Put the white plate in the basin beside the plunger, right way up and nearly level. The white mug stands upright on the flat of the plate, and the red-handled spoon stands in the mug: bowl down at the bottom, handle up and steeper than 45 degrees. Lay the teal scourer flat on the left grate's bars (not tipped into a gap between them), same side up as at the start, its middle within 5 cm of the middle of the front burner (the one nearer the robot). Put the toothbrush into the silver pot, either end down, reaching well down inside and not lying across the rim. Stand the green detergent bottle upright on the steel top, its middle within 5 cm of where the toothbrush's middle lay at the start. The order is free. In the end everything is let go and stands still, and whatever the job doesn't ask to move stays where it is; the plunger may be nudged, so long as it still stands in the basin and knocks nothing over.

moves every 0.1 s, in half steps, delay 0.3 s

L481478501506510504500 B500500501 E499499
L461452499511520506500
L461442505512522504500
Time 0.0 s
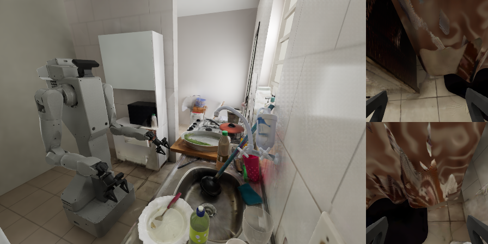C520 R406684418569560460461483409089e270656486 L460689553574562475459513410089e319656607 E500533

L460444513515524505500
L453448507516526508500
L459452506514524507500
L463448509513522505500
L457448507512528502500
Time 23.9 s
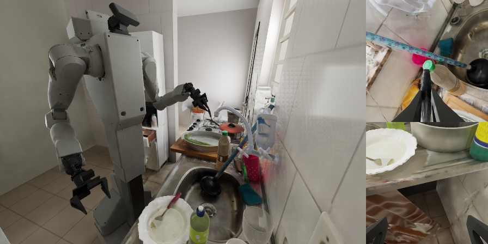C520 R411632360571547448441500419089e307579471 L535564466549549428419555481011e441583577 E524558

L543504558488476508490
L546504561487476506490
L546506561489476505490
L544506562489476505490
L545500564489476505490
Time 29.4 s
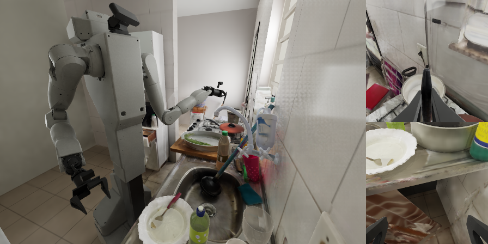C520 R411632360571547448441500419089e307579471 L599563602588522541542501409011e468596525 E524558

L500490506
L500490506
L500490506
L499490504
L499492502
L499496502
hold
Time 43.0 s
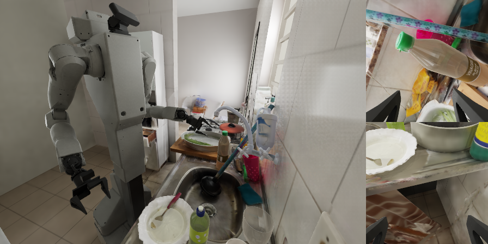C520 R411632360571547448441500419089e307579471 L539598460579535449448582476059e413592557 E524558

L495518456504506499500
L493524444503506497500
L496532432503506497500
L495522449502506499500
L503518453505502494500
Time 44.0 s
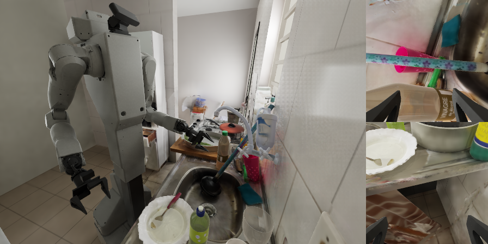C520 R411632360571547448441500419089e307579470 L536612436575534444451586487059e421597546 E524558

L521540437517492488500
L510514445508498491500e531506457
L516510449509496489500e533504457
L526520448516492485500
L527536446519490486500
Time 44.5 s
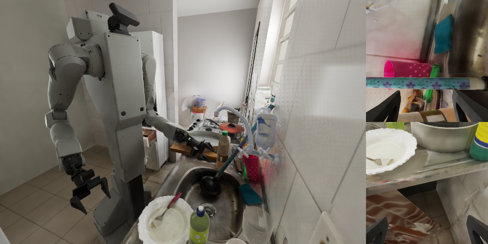C520 R411632360571547448441500419089e307579470 L538621423579534449457590495059e427600535 E524558

L517512453510494491500
L509502455506498492500
L512506465508496491500
L512516469508496493500
L508510470507496496500
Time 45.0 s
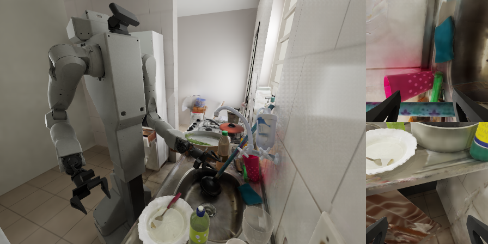C520 R411632360571547448441500419089e307579470 L543625412585531457467594502059e434602524 E524558

L506504471505498496500
L507498475503498495500e493496464
L506498479503498495500e490496467
L497504478504500499500
L501504483504498499500
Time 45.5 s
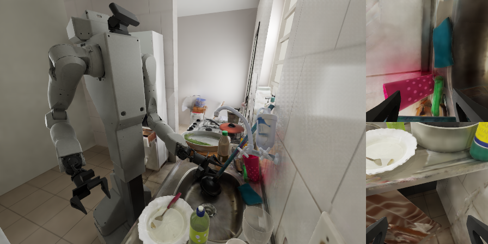C520 R411632360571547448441500419089e307579470 L545629407588529462472596508059e436602517 E524558

L508498485503498497500
L505496488
L502492491
L500494494
L499494496
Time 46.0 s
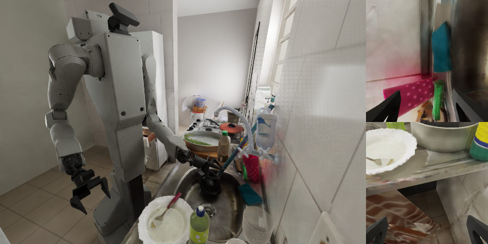C520 R411632360571547448441500419089e307579470 L546631403589529464473596510059e436602512 E524558

L499494496
L499494496
L501494496
L501494496
L501494498
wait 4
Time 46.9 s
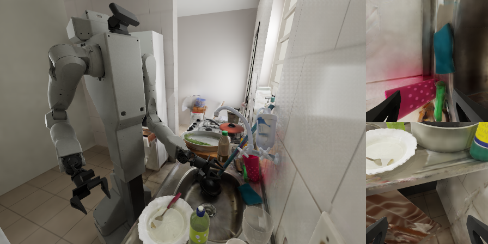C520 R411632360571547448441500419089e307579470 L546631403589528464474596510059e436602510 E524558

L517520495
L536544487
L540552481
L549544483
L552540478
L544536480
L542524481
L540516481e546486473
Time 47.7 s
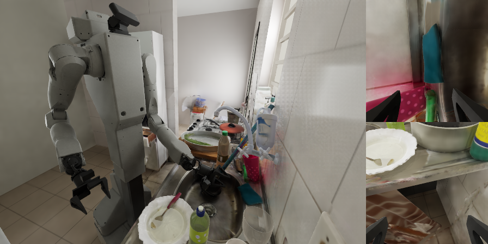C520 R411632360571547448441500419089e307579470 L554642400589528464474596511059e441601503 E524558

L540514481e547484475
L534500490
L527496492
L523498493
L519504494
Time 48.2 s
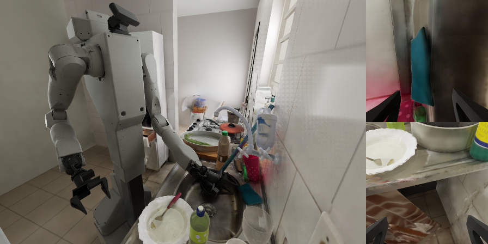C520 R411632360571547448441500419089e307579470 L563649396589529464473596510059e450598495 E524558

L517504493
L517500495e524490495
L519494492e526490496
L522494496
L521494500
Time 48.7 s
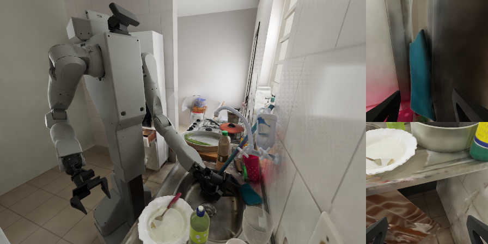C520 R411632360571547448441500419089e307579470 L567651394589529464474596511059e454597492 E524558

L511498501
L505498503
hold
L502496501
L502496501
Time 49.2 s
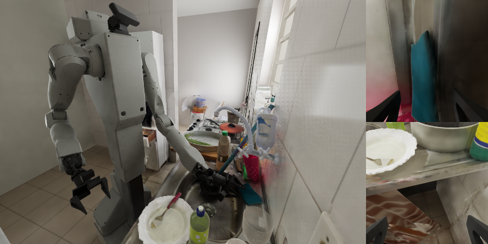C520 R411632360571547448441500419089e307579470 L570651393589528464474596510059e457596490 E524558

L502496501
L502496501
L502496501
L501496502
L500496500
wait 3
L500496500500500500460
L500496500500500500460
L500496500502500499460
L500498500502500499475
L500500500500500500490
L496506501501500502492
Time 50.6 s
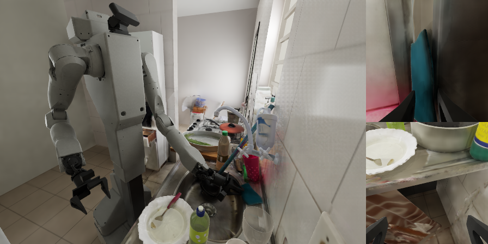C520 R411632360571547448441500419089e307579470 L571650393589528464474596510018e458596490 E524558

L494508502501500504493
L497506503501500502493
L471466513
L446426523499504502493
L425402535493510496493
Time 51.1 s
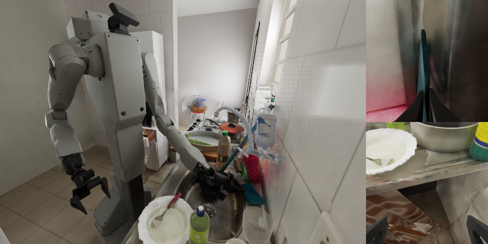C520 R411632360571547448441500419089e307579470 L572648392590525464476597509007e458596492 E524558

L425398544486516494493
L429398547483518493494
L430396544483520493494
L429398542481520493494
L429396540481520493494
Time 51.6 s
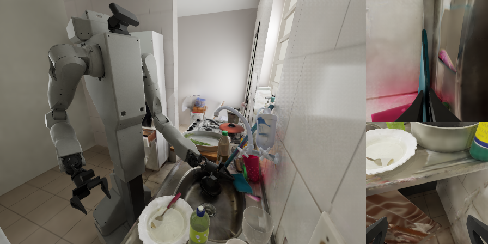C520 R411632360571547448441500419089e307579470 L558632398586526456474596506007e449600509 E524558

L429398542482518495494e480488598
L429396542482518495494e484484597
L433396548483518493494
L432398552482516495494
L439408567484512496494
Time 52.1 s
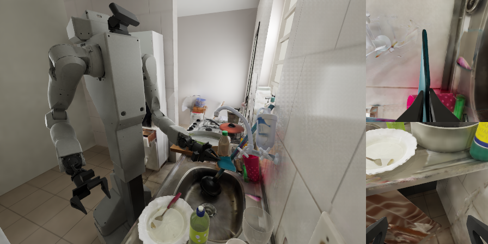C520 R411632360571547448441500419089e307579470 L540610407577517439475597496007e441600533 E524558

L452412584484506496494
L472434586491498497494
L483456581493494498494
L489466574496492499494
L497470551495494497494
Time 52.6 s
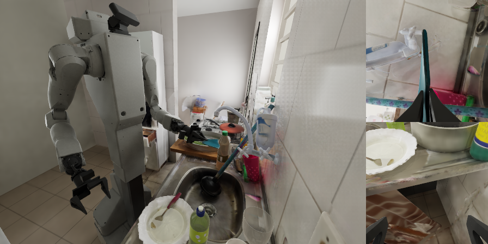C520 R411632360571547448441500419089e307579470 L525591422570509429474596487007e435595554 E524558

L503476551497490497494
L513486563498486499494
L519482578498484499494e477472541
L511488555500488500494e485478532
L511492549502488499494
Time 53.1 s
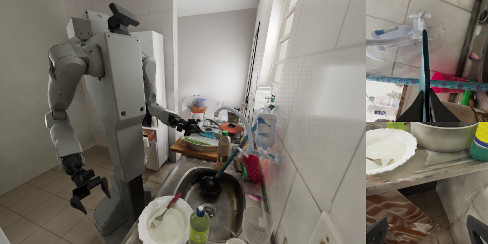C520 R411632360571547448441500419089e307579471 L524588437574509433473595484007e428590566 E524558

L522492560501484498494
L530494572502480499494
L518496551500484500494
L516498547500484500494
L524496558502482499494
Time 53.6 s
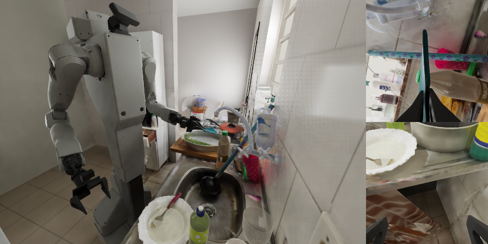C520 R411632360571547448441500419089e307579471 L529589452581512443474595483006e423586573 E524558

L529498568502480499494
L521494550501486498494
L518498545502486499494
L526498557502480499494
L530502570502478499494
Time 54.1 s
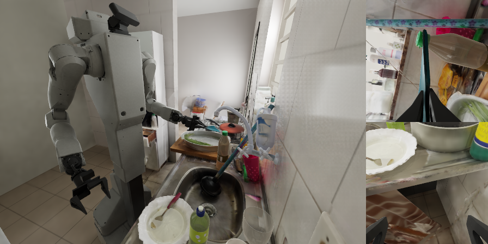C520 R411632360571547448441500419089e307579471 L535592467588517455473595483006e418583575 E524558

L521498550502484499494
L518500547504486499494
L526498559504482499494
L532500570504480499494
L520500550502486499494
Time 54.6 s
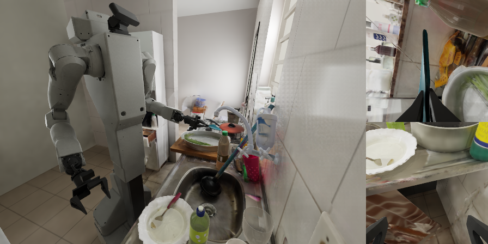C520 R411632360571547448441500419089e307579471 L540596479592520467473594482006e414582576 E524558

L516500545502486499494
L524500559504484499494
L530500572504480499494
L520498550504486499494e483502484
L516498545502488499494e480504481
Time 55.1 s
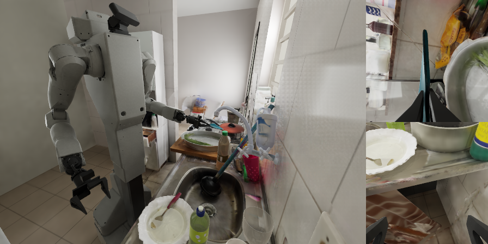C520 R411632360571547448441500419089e307579471 L545599493595524480473594482006e412582576 E524558

L521498556501486498494
L524500566504486499494
L520494552503490497494
L517494549503490497494e486500488
L521496561504488499494e485502484
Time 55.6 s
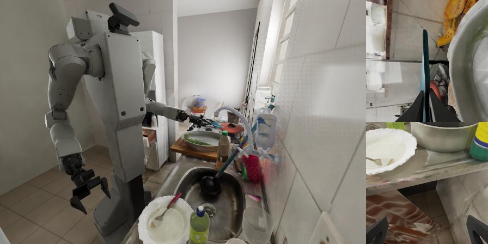C520 R411632360571547448441500419089e307579471 L550602507596527492472594481006e409582573 E524558

L522500571504486499494
L517492549503492497494
L516492547503494497494
L520492559503492497494e495498497
L523494575506490498494e495498497
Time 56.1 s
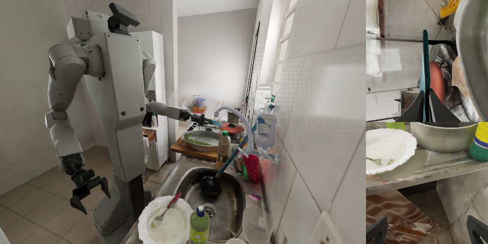C520 R411632360571547448441500419089e307579471 L555606523596529502472594482006e407583572 E524558

L516492552503492497494
L511494545503496497494
L515494556503496497494
L518496572503494497494
L516492558505494496494
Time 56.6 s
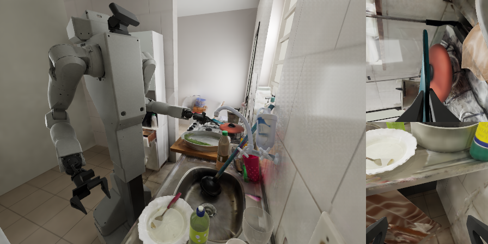C520 R411632360571547448441500419089e307579471 L559607537595530509472594483006e407582573 E524558

L515492548503496497494
L517488555503498497494e500498500
L518490568503498497494e500496500
L514486559505496494494
L510492547503498497494
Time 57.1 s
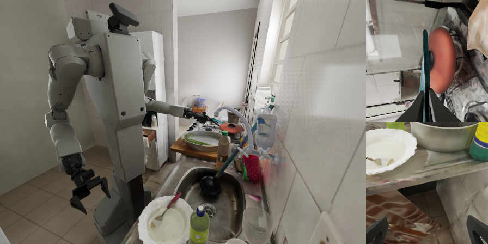C520 R411632360571547448441500419089e307579471 L561609550594532512470594483006e407581575 E524558

L511494555
L515492571505498496494e501496504
L514484560507498496494e503500495
L511486549
L512490553501502496494
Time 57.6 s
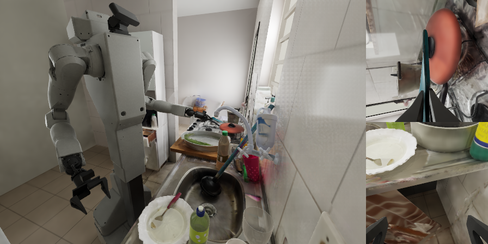C520 R411632360571547448441500419089e307579471 L564611565593533513469594484006e407580577 E524558

L513494569503502497494
L512486555505500496494
L513478557506500494494e506500498
L514482559503504495494e508504493
L514492567503504497494
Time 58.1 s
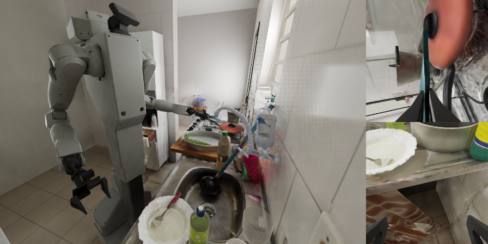C520 R411632360571547448441500419089e307579471 L566613581593534514468594487006e408579578 E524558

L509490550
L511488549
L515484556503504495494e515502500
L516484574505502494494e521502500
L513484557
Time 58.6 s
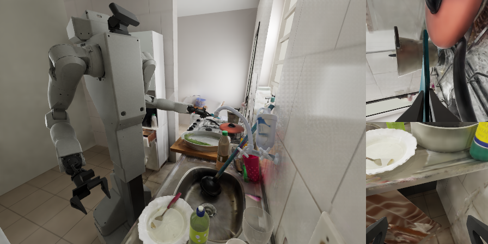C520 R411632360571547448441500419089e307579471 L567613595593534513467594490006e409578580 E524558

L513488544503502497494
L516488547503506497494
L519486569503504497494e530496510
L515480556505502494494e522504497
L513486555503500495494
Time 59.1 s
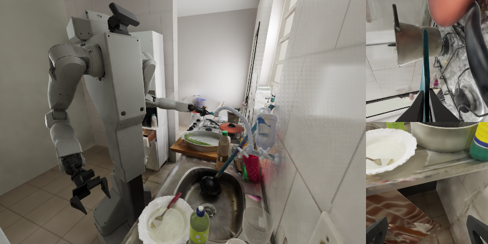C520 R411632360571547448441500419089e307579471 L569614610593534511467594492006e413577582 E524558

L518494547501504496494
L520496565503504497494
L518488547505502494494
L520494546505502494494e534502500
L520510546503504495494e543504497
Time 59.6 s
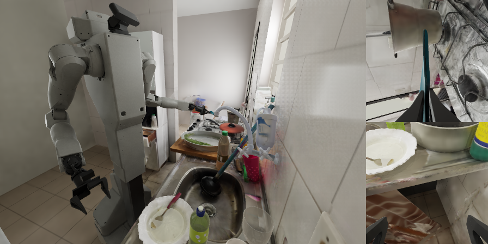C520 R411632360571547448441500419089e307579471 L570616625593535509465594494006e418576585 E524558

L521526561
L521506535
L522516518503502495494
L524532511502502493494
L522548518
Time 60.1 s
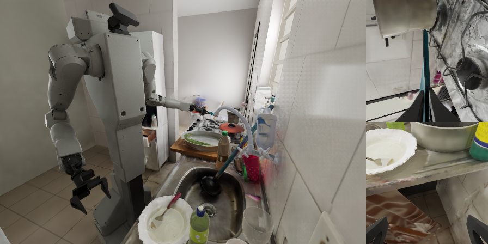C520 R411632360571547448441500419089e307579470 L572622640593536509465593495006e427576587 E524558

L518530505
L519518500
L520512498503502495494
L520512502
L518512497
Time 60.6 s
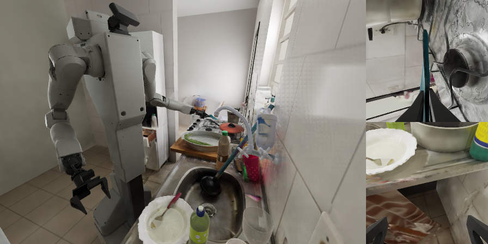C520 R411632360571547448441500419089e307579470 L574632644593535509465594496006e435576587 E524558

L516506497500502494494
L515500495500502494494
L515498495
L515498495
L513500496
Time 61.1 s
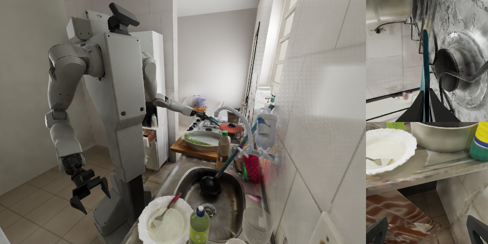C520 R411632360571547448441500419089e307579470 L575638646593535509465594496006e441576586 E524558

L513502494
L511498495
L508496491
L506496492
L506496492
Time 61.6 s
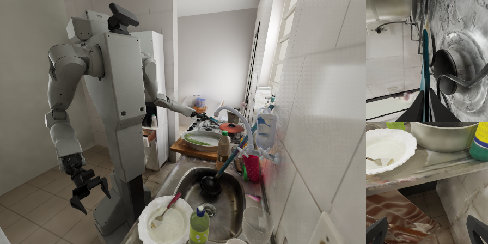C520 R411632360571547448441500419089e307579470 L577640646594532509468595496006e444577585 E524558

L506496492
L506496492
L504496493
L503496495
L501496498
L501494498
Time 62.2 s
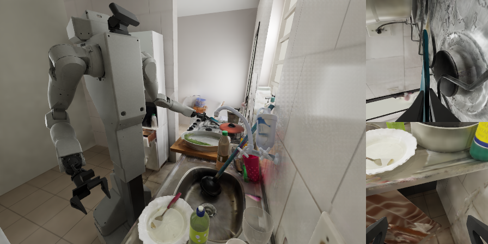C520 R411632360571547448441500419089e307579470 L577640646594532509468595497006e445577585 E524558

L501496498
L500496500
L502494499
L500496500
hold
L500496500
L500494500
L500496500
L501496502500500500521
L501496502500500500521
L500496500500500500517
L501496502
L501496502
L501494502
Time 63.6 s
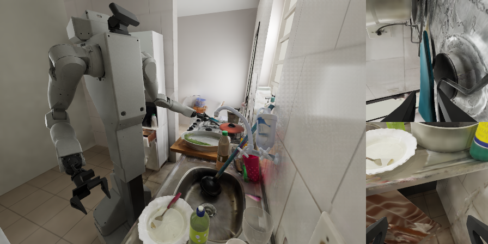C520 R411632360571547448441500419089e307579470 L578640645594532508468595497024e445577585 E524558

L501496502
L470490499
L442484495
L429490492
L440474489495504506500
L467442468492512507500
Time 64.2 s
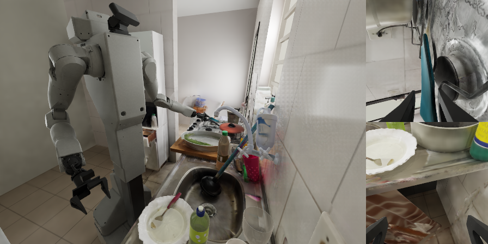C520 R411632360571547448441500419089e307579471 L577638643595532507469595498025e442577585 E524558

L510404445490520501500
L538392438488522502500
L530422434492520507500
L520442429494518508500
L508458431495516510500
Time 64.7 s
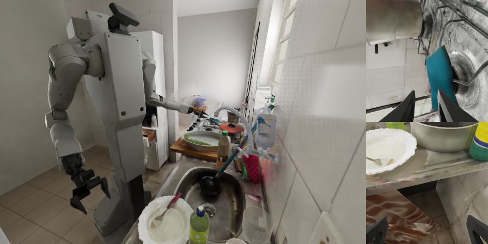C520 R411632360571547448441500419089e307579471 L569628636593537497463593494025e427575588 E524558

L502472458497510505500e493504492
L495484457498508507500e491510484
L489492443497508511500
L489486422495510512500
L492486446498508507500
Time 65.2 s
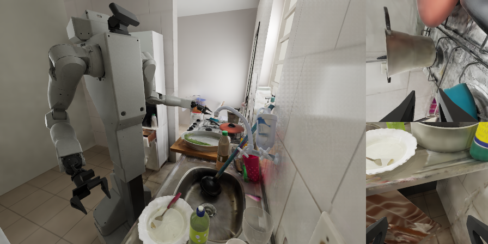C520 R411632360571547448441500419089e307579470 L573616621589542483456590495025e426573590 E524558

L489492451498508507500e489510485
L481502443500508513500e487514479
L479504425498510513500
L492490446498506507500
L491492449499506509500
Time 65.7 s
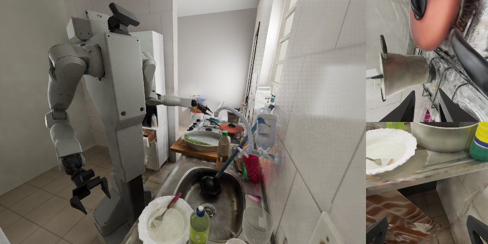C520 R411632360571547448441500419089e307579471 L571615607583550476447585497025e423574588 E524558

L486494440497508511500
L486494425497512511500e495508485
L488498445499508509500e498512480
L489498449499506509500
L487498437497508511500
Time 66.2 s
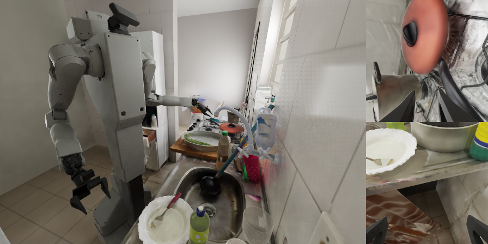C520 R411632360571547448441500419089e307579471 L569614591576557469440580500025e421576586 E524558

L484494421498512513500
L490492447499508509500
L491494450499508509500e502506487
L486496441499508511500e504508486
L488494426497508511500
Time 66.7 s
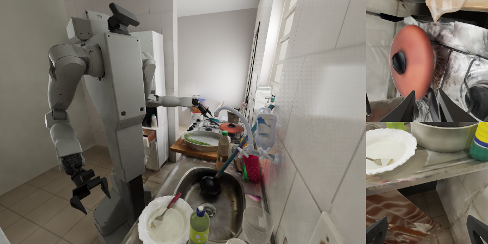C520 R411632360571547448441500419089e307579471 L565615576567564463432573503025e420578583 E524558

L492490440496508507500
L489494445498508507500
L486496441499508509500
L486490427499510511500
L491492444498508507500
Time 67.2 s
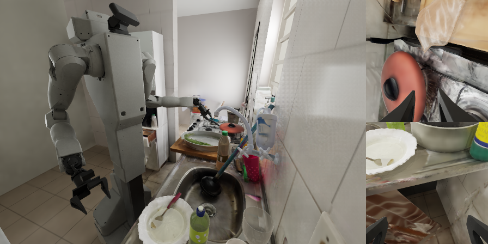C520 R411632360571547448441500419089e307579470 L561616561558570458426566507025e421579582 E524558

L492490446499508504500
L486492440499508509500
L484492427499508511500
L493490442497508505500
L491490444499508504500
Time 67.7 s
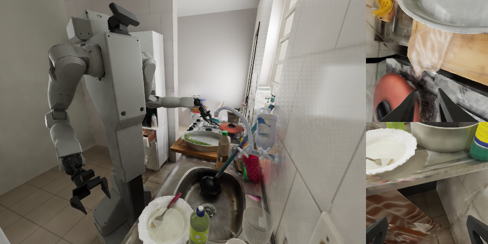C520 R411632360571547448441500419089e307579470 L558616548549574454421560512025e423580581 E524558

L484494440500508508500
L484490427499508509500
L489490445497508505500
L490490447499506504500
L484492440500508506500
